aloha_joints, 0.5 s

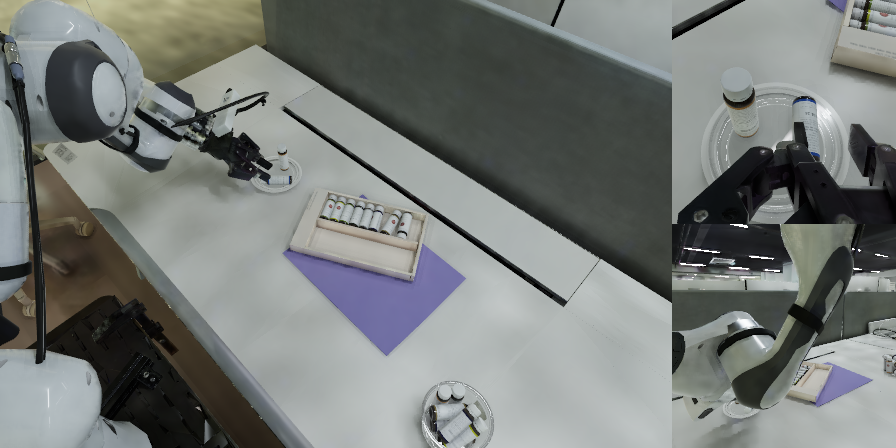R joints 43 50 0 -92 -61 122 -49, 591 328 58, 51 -56 -65, -72 -69 3, 32. Camera 171 -336 833, 43 43 -79, 71 -71 0
[0.752, 0.867, -0.005, -1.611, -1.059, 2.129, -0.863, 0.39]

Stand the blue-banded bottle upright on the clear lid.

[0.772, 0.897, -0.022, -1.572, -1.061, 2.131, -0.844, 0.39]
